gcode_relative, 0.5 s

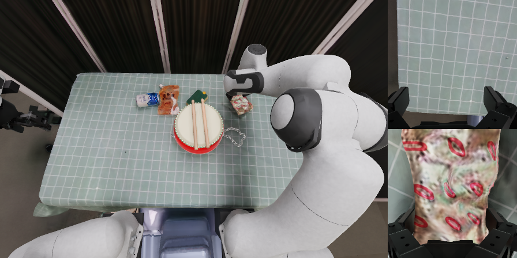R 640 -292 19, 1 0 -100, -43 90 -1, 79. L 339 481 293, -1 -1 -100, 6 -100 0, 85. Camera 120 -47 847, 36 -1 -93, -1 -100 1

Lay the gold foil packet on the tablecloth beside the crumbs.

T1 G91 G1 X-6.3 Y12.3 Z67.6 A0.0 B-0.2 C0.9 S39.0
T2 G91 G1 X0.6 Y0.1 Z0.4 A0.0 B0.0 C0.0 S85.0
